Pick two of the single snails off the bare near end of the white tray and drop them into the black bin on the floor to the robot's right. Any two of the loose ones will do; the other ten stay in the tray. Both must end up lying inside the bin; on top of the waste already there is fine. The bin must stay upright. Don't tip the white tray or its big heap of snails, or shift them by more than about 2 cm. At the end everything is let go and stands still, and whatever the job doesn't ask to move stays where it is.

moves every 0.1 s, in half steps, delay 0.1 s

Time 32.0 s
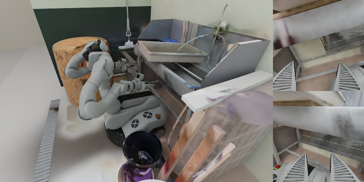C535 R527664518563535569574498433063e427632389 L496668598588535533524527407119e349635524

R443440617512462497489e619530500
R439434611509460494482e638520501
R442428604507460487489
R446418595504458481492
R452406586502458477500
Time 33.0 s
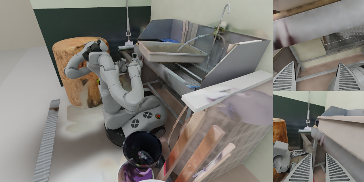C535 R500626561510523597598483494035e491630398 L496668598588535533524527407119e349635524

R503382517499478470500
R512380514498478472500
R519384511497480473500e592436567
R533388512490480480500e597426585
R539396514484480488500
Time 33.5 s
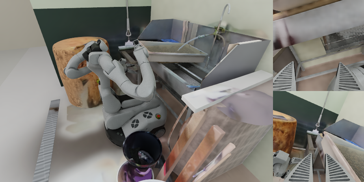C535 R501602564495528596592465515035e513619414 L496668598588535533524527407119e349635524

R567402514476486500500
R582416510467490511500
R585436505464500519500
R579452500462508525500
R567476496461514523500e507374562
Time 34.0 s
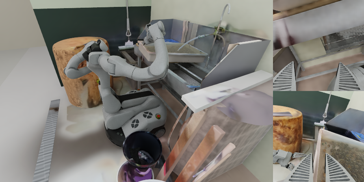C535 R519589566482552584593482531035e530594437 L496668598588535533524527407119e349635524

R558486495462518522500e496378554
R547484490467520515500
R538490488469522512500
R525496489475518507500
R523482489482516502500
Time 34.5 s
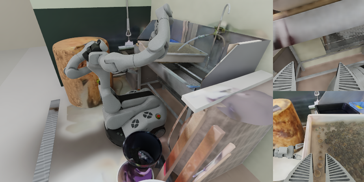C535 R532592564483573566598508517035e529569450 L496668598588535533524527407119e349635524

R511488491487512501500e473434503
R506484495494508498500
R506486499
R503494500
hold
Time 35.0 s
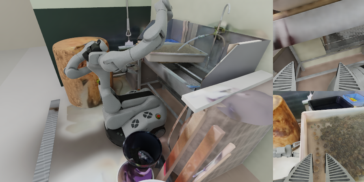C535 R535590562487578561599510509035e525558451 L496668598588535533524527407119e349635524

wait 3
R498510503
R495520506498498499500
R491546516494488498500
R491566523491482496500e499496512
R484570528490474493500e496490522
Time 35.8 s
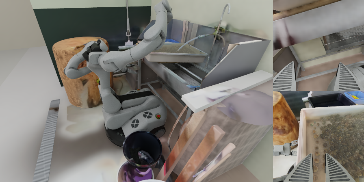C535 R535597564486581557599509512035e525559452 L496668598588535533524527407119e349635524

R483552530491468489500
R483554530490468490500
R484554528489472492500
R484552525492478494500
R482550524495484496500
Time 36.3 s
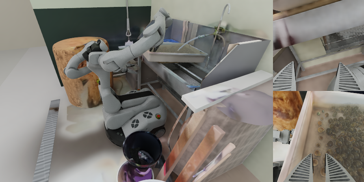C535 R532611569480587545594504534035e525559460 L496668598588535533524527407119e349635524

R487544518498492499500
R489538515
R489526509e500504503
R490518507e499498502
R495506506500498500495
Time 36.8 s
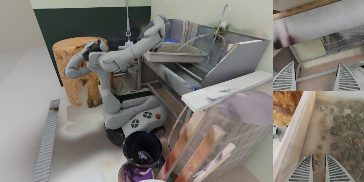C535 R530620573479588543593504538034e526561463 L496668598588535533524527407119e349635524

R498502503500498500495
R499500502500498500492
R499500502501500498492
R500500503501500498492
R497498500500500500492
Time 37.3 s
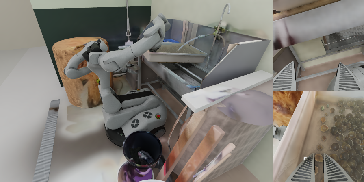C535 R530621573479588543592503538022e526561463 L496668598588535533524527407119e349635524

R497498500500500500492
R500498500500500500495
R500500500500500500495
R500500500500500500506
hold
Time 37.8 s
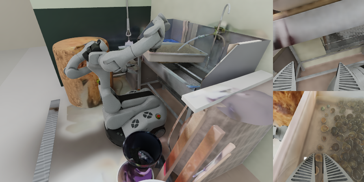C535 R530620573479588543592504538021e525561463 L496668598588535533524527407119e349635524

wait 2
R501488498502502501500
R501474498
R503446492503508502500
R505424486506514502500
R512400467509524504500
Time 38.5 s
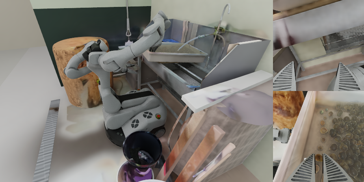C535 R530613572479587545594504535021e524558461 L496668598588535533524527407119e349635524

R522386449512530504500
R530398418512528504500
R533416396512522501500
R534450379507516497500
R531476369504510498500e467498382
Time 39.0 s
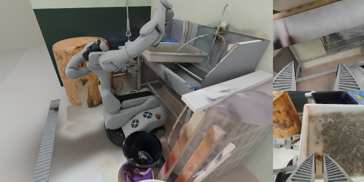C535 R536591554488582556599504515021e520552444 L496668598588535533524527407119e349635524

R529518368497510500500e466512389
R522534378494510501500
R509572395488508506500
R502596408484506508500
R496612420482504512500
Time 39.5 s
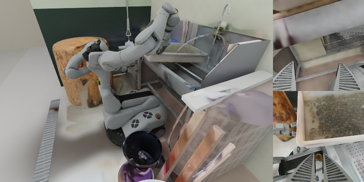C535 R541601524490585551600507507021e515557421 L496668598588535533524527407119e349635524

R491618427481502513500
R486626431479502515500e493528473
R482626435479502515500e494526478
R483610441482500512500
R482616435479502512500
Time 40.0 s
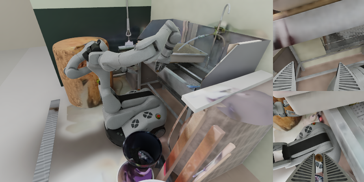C535 R539631506482592536598519501021e513566414 L496668598588535533524527407119e349635524

R478622432479502515500
R477624429479504515500
R474622427479504515500
R471620424478504514500e499524492
R470616422479502512500e499520492
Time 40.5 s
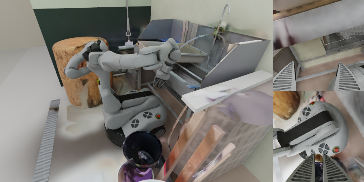C535 R535661488472594519595530493021e514575410 L496668598588535533524527407119e349635524

R472608426482500512500
R472610423481502509500
R467612419481502509500
R462610416481500509500
R461608415481500509500
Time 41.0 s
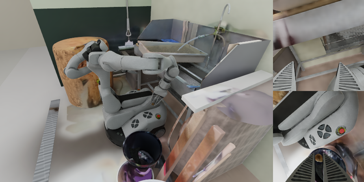C535 R529689468465594504593535485021e513582408 L496668598588535533524527407119e349635524

R462606413483500507500
R461606410483500507500
R460604409484500505500
R459602406485500504500
R458600405485498504500
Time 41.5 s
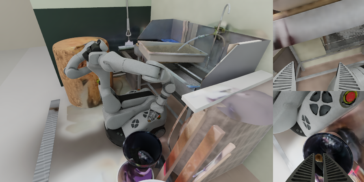C535 R521714445462592489591536480021e512592406 L496668598588535533524527407119e349635524

R456598404486498502500e490534490
R455594406489496502500
R458586411490496500500
R463572424492496501500
R465560435493498503500
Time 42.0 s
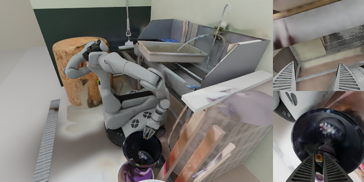C535 R513736422463590478592533478021e508599403 L496668598588535533524527407119e349635524

R476542455496498499500
R479528468
R488514486
R491506496
R497504498
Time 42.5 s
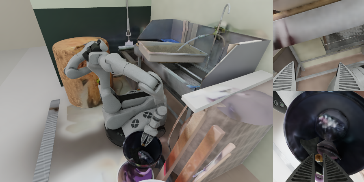C535 R509744414463590475592532478021e506603402 L496668598588535533524527407119e349635524

R497504498
R497502498
R497502498
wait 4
R497500500499500502514
R497500500499500502513
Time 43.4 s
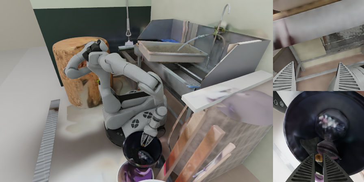C535 R508744414463590475592532479023e506603401 L496668598588535533524527407119e349635524

R499500502500500500510
hold
hold
hold
hold
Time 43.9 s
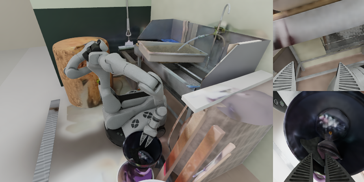C535 R508744414463589475592533478033e506603402 L496668598588535533524527407119e349635524

R505490511
R507482517502500501500
R515462538503502502500
R519448556505502504500
R527426576508502503500
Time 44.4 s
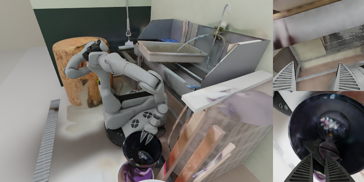C535 R509739419461589477591534478033e508601403 L496668598588535533524527407119e349635524

R529410586508502503500
R536400593510502500500
R535398592513502499500
R534396593513502499500
R535394592514504498500
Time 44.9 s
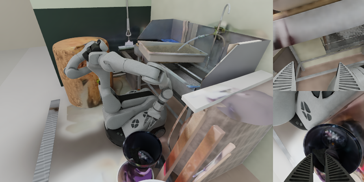C535 R515716441458590486590539479033e512592406 L496668598588535533524527407119e349635524

R531394587514504498500
R531392587515504496500
R529390586516502495500
R528388584516502495500
R526388583516502495500
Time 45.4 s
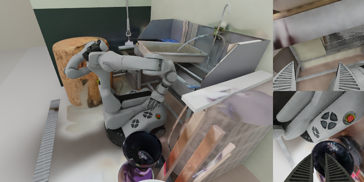C535 R522690463460592499590539482033e513581409 L496668598588535533524527407119e349635524

R526388580517502493500
R527386576519502491500e493438510
R527384576519502491500e489434512
R531380579521500488500
R527380579521500488500
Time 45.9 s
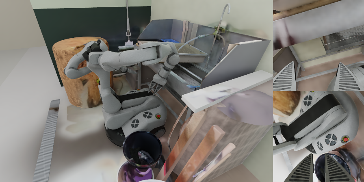C535 R527662483465593514592537487033e512568411 L496668598588535533524527407119e349635524

R522380575521500488500
R519380573521500488500
R517378572524500488500e480450508
R517378569524502488500e478450506
R523374571525502483500
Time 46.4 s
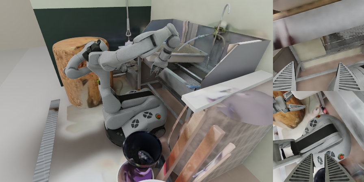C535 R531632502473591532595530493033e510558414 L496668598588535533524527407119e349635524

R520374571525502483500
R517378572523500485500
R515380575522500486500
R511392587522498486500
R508402597521496485500
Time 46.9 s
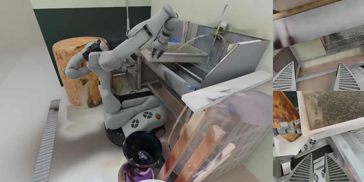C535 R534601521484585551598519498033e507549418 L496668598588535533524527407119e349635524

R502434610517492487500
R500464619513490489500
R498496605506492495500
R497512586504494498500
R497516559
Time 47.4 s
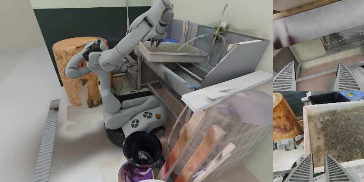C535 R534589547488580559599510506033e510542431 L496668598588535533524527407119e349635524

R499512539502496501500
R500506520
R501502508
R502500504
hold
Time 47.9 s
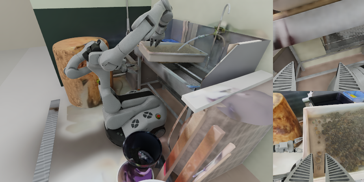C535 R533591554487579560599510508033e512542436 L496668598588535533524527407119e349635524

hold
hold
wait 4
R498508503
R496518505
R494540515493492500500
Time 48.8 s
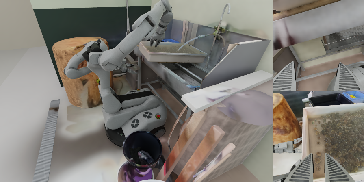C535 R533592554487579560599510508033e512543437 L496668598588535533524527407119e349635524

R495558524486486499500
R499568532480482500500
R501572533477478501500
R496570529479478502500
R491566526480480503500e518526585
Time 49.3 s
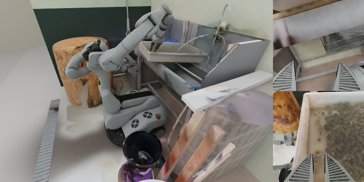C535 R533605561480586546597512521033e516544451 L496668598588535533524527407119e349635524

R489558519484486501500e514526562
R484554518489492502500
R486542512494496501500
R491534509
R491524506
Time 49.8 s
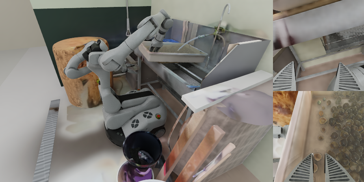C535 R531618565476590536595514528033e519548464 L496668598588535533524527407119e349635524

R493516503
R494508501499500502495
R497504500499500502495
R498502499500500500492
R501500498500500500492
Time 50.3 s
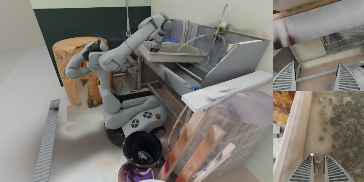C535 R530620566475590535595515529027e519549464 L496668598588535533524527407119e349635524

R498500499500500500492
R498500499500500500492
R500500500500500500495
R500500500500500500495
R500500500500500500506
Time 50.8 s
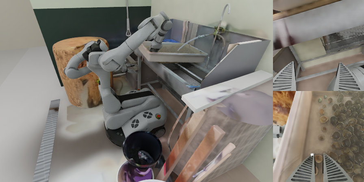C535 R530620566475590535595515529022e519549464 L496668598588535533524527407119e349635524

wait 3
R501488498503502500500
R501474498
R504444491507506497500
R508422486511510495500
R514400463518516496500
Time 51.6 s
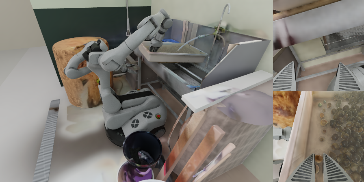C535 R530613565476589539595513527022e518547459 L496668598588535533524527407119e349635524

R519386447522520494500
R522394415519522494500
R521412392515522496500e475502381
R515458373503522502500e477514392
R509498361493520507500
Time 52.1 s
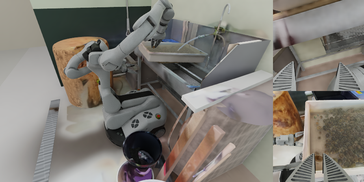C535 R534592550486583554599507514022e513543438 L496668598588535533524527407119e349635524

R499542371486516512500
R493566386482514514500
R490594401479510515500
R488604415479506515500
R485614422477504515500e496522475
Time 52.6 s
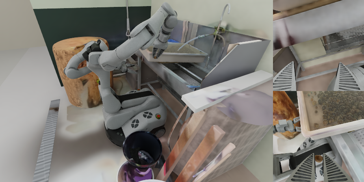C535 R534607518483589543598519499022e509550420 L496668598588535533524527407119e349635524

R482620425477502515500e500518483
R482612433479500512500
R485614432479500512500
R483620431479502515500
R482622430481502513500
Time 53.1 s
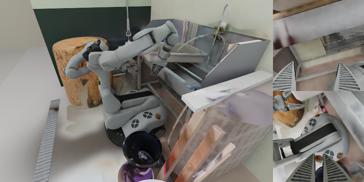C535 R530636499472593526595531492022e510557415 L496668598588535533524527407119e349635524

R478620428481500513500e507530490
R476620428481500513500e507526493
R479616430483500510500
R477616426483500510500
R473616424484500508500
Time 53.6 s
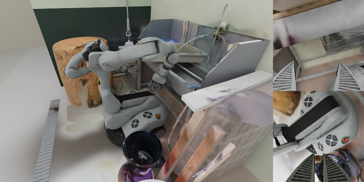C535 R525666481463592511591538485022e512566413 L496668598588535533524527407119e349635524

R472616423484500508500
R467616422485500507500
R467616422485498507500
R466612421486498505500
R465612418486500505500
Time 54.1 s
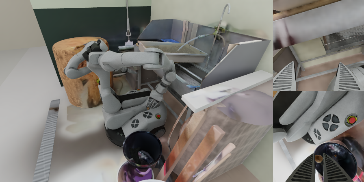C535 R519695461459591499589540480022e513577410 L496668598588535533524527407119e349635524

R467610417488500503500
R466610414489500502500
R464608413490500500500e478568472
R463606411490500500500e472572470
R456602414490502500500
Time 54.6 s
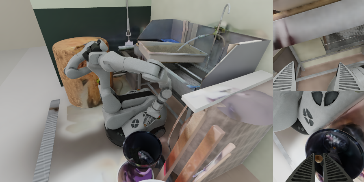C535 R512721441459590490589538477022e511590405 L496668598588535533524527407119e349635524

R458598415491502499500
R467582427494500498500
R473566438495500496500
R482544457e478526486
R484528471e483522490
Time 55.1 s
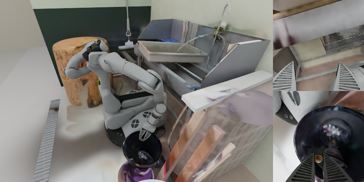C535 R505741423461591485590534475022e506600401 L496668598588535533524527407119e349635524

R491514486
R495506494
hold
hold
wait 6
R501500498498500499514
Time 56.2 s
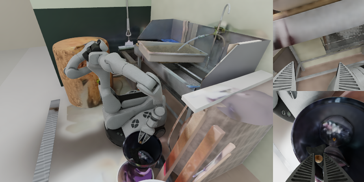C535 R503744421461591484590534474022e504602399 L496668598588535533524527407119e349635524

R501500498498500499513
R498500499499500502509
hold
hold
hold
